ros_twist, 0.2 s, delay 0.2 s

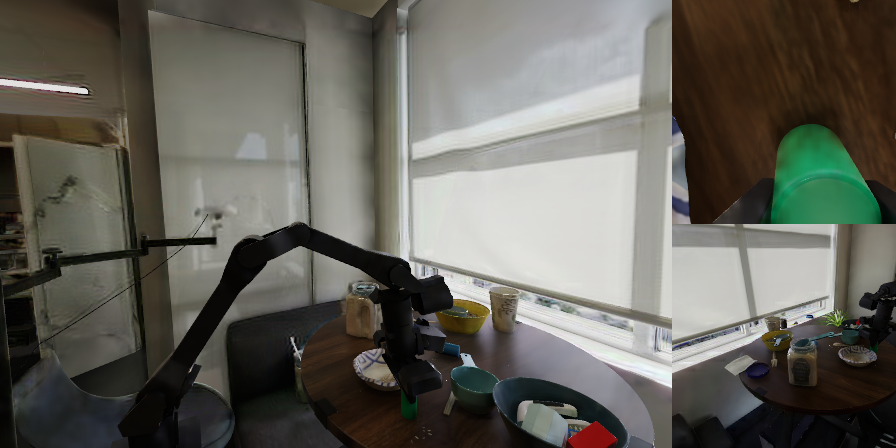R 430 -127 47, 13 -4 -99, -29 -96 0, 24. Camera 68 -542 410, 46 89 -7, 89 -46 -2

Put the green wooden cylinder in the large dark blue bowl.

twist: {linear: {x: 0.006, y: -0.006, z: 0.108}, angular: {x: -0.09, y: -0.19, z: -0.10}}
gripper: {position: 0.000}
